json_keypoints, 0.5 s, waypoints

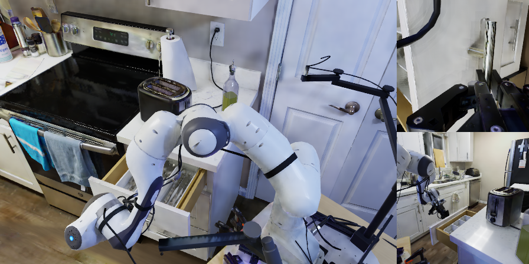R 452 319 -136, 28 -71 -65, -26 59 -76, 12. Camera -222 630 863, 56 -54 -63, -69 -73 1
{"arm": {"points": [418.2, 403.9, -58.6, 456.0, 309.3, -124.1, 447.6, 328.6, -148.8]}}

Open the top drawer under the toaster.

{"arm": {"points": [394.1, 492.8, -59.0, 430.5, 402.7, -130.3, 424.2, 417.3, -148.0]}}
